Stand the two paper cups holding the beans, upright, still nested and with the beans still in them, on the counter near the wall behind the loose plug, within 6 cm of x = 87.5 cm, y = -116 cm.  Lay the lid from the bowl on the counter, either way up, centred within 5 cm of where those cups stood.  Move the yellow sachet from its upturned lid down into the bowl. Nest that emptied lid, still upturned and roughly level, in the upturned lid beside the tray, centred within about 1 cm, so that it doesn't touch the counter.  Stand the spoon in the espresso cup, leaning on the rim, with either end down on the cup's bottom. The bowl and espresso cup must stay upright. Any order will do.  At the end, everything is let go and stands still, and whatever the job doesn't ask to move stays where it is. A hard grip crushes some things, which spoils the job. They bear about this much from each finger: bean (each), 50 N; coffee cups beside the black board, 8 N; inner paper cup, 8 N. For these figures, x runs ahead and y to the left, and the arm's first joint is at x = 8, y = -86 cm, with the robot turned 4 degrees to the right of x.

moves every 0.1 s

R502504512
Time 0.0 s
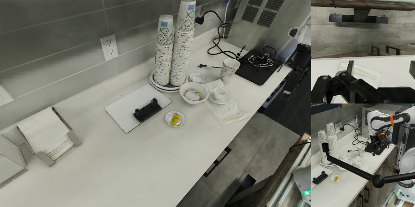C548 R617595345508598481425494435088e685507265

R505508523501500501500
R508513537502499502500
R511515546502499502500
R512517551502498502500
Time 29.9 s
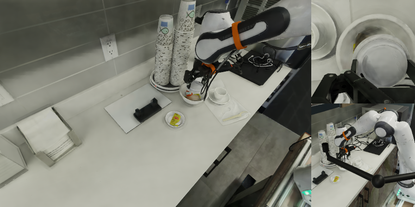C548 R555635399499600499405499469078e616515311

R500500503
R500500504
R499500504
R499500503
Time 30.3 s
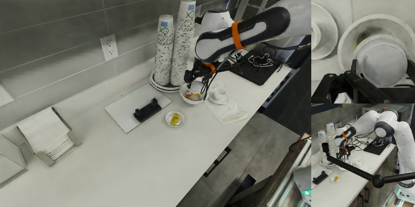C548 R555635399500600500405500469078e616515311

R498501502
R499501501
hold
hold
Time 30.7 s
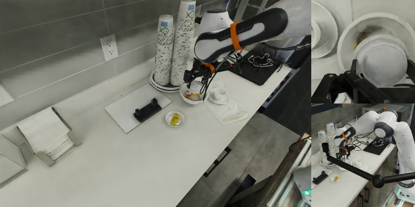C548 R555635399501600500405501469078e615515311

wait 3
R509499506500495501490
R519499512500490501490
R531499520500483501490
R539499525499478501490
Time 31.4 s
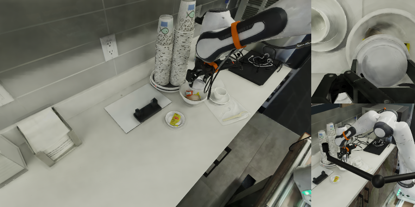C548 R560635404502600501408502461078e615515313

R533499519499482502490
R533498517499480503490
R533497515499478503490
R526497509499481503490
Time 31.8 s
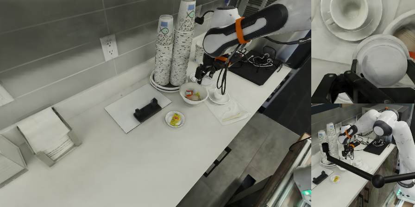C548 R571635412504600501417503445078e618515317

R528496512499480504490
R530496514499478504490
R524496510499481504490
R528496513499480504490
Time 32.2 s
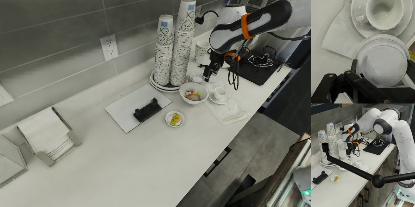C548 R580635417504600500428503431078e621515320

R530496514499478504490
R524497510500481504490
R527497513500480504490
R529496515500478504490
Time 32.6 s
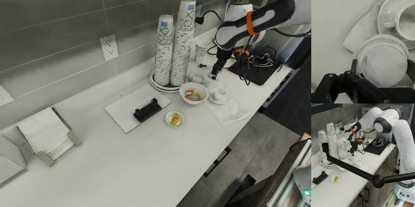C548 R589635423503600499442502419078e624514324

R523496512500481504490
R526496515500480504490
R528495518500478504490
R521495515501481503490
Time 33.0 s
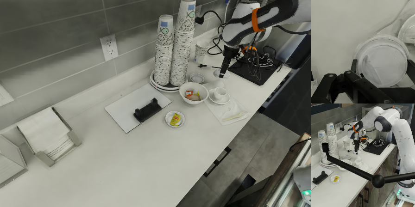C548 R599635428503600499457500410078e627514327

R525495518501480503490
R527495520501478503490
R521496517501481503490
R524503519500481503490
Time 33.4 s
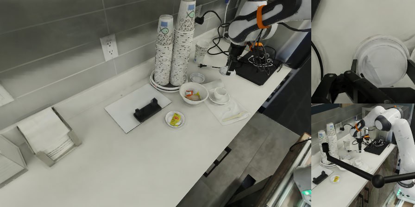C548 R608634433502600499474500403078e630515330

R525510520500479503490
R522513518500481502490
R516526516501485502490
R508534513501489502490
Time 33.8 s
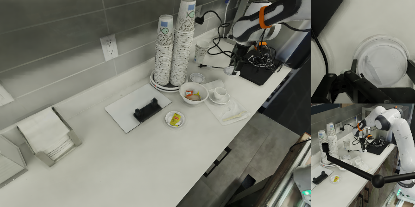C548 R616638437503600498489498401078e631516334

R501538511502492503490
R498537511502494503490
R497526510502496503490
R496521509502497504490
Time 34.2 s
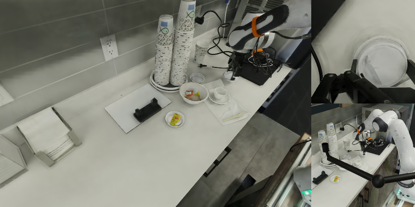C548 R618648438504600498494498400078e629520338

R494517509502498504490
R494515508503498504490
R495514507503498504490
R495514507502498504490
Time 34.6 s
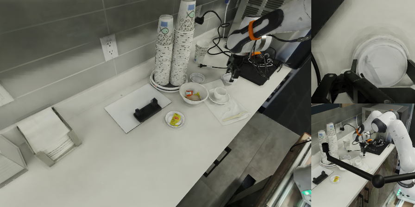C548 R617651438504600498495498400078e628522340

R495513506502499504490
R495513506502499504490
R495513507503499504490
R495510507503499504490
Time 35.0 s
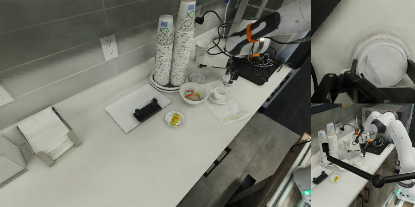C548 R617654438504600498495498400078e627523341

R496508506502498504490
R496505506502498505490
R495503506502499505490
R495502506502499505490
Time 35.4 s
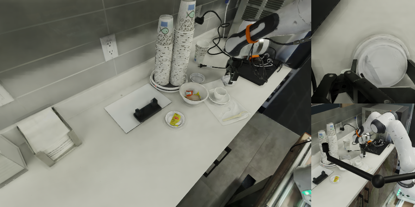C548 R617655438503600498495498400078e627524342

R495502506502499504490
R497502504502499503490
R498502503501499502514
R499501501501500501511
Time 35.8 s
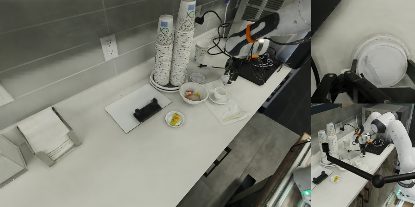C548 R616656440500600499496499400080e628524342

R500501500500500500511
R500501499500500500506
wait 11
R500488499
R500476499
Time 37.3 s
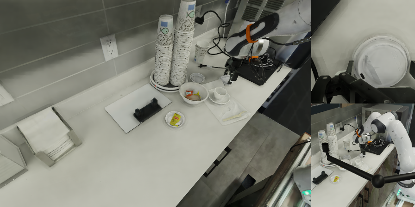C548 R616656440500600500496500400088e628524342

R498454498
R497435495500499500500
R484430479499495499460
R472433465498492499460
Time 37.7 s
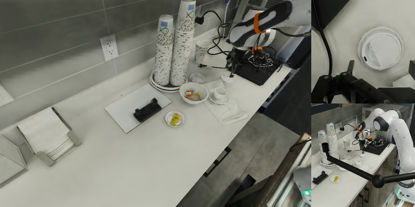C548 R613642441498600502500502400081e631518337

R465454455498490498460
R465473450498490498470
R469488451498490497480
R482494462498493497489
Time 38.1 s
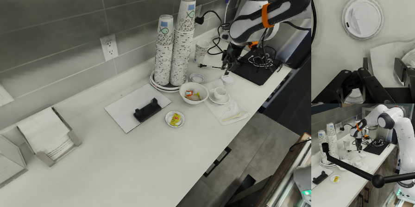C548 R601633429498600500512501401046e634512329

R482495466499494497500
R480493467500493497500
R474492464501492498500
R480492471501494498500
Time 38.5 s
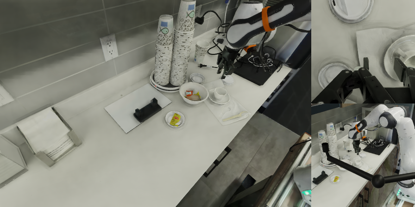C548 R593634421499600499521499402045e634510325

R479492470501494499500
R478492469501493498500
R474492466501491498500
R481492472501494498500
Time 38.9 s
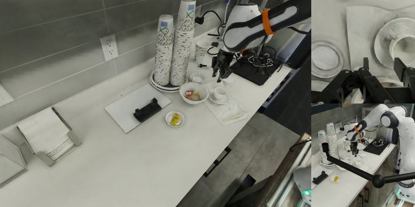C548 R584633413499600498530499405045e634509322

R479492471502493499500
R479493470502492499500
R475493467502490498500
R481494473501492498500
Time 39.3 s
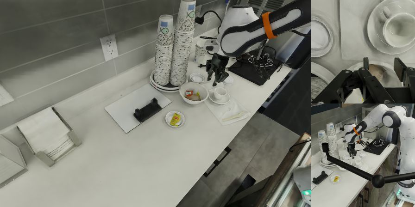C548 R576633405499600499539499408045e634508320

R479494472501491498500
R478495472502490498500
R475495468502488498500
R482495475502491499500
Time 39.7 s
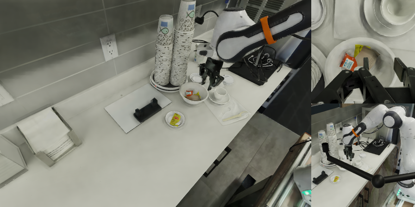C548 R567633396499600499549499413045e633508318

R481496474502489499500
R480496473502488499500
R476497470501485499500
R482496476501488498500
